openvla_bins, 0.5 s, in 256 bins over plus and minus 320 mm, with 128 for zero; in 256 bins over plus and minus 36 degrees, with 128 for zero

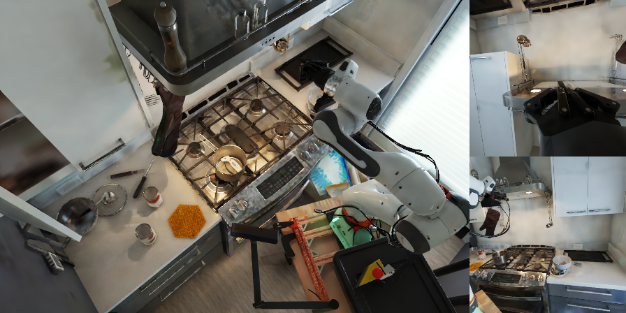R 243 -345 1138, -51 -60 62, -86 43 -28, 0. Camera 1517, 0 -49 -87

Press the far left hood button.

96 133 95 165 101 119 1
